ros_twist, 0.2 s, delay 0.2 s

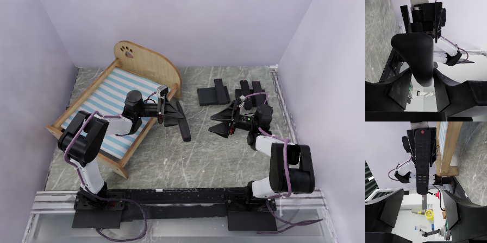R 263 -142 207, 28 96 -4, -7 -2 -100, 76. L 278 -14 212, -1 -100 0, 0 0 100, 41. Camera -168 -15 958, 50 -1 -86, 1 -100 2

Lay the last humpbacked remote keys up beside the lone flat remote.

right_twist: {linear: {x: -0.036, y: 0.031, z: -0.012}, angular: {x: 0.00, y: -0.03, z: -0.03}}
right_gripper: {position: 0.076}
left_twist: {linear: {x: -0.002, y: -0.003, z: -0.001}, angular: {x: 0.00, y: 0.00, z: 0.00}}
left_gripper: {position: 0.000}
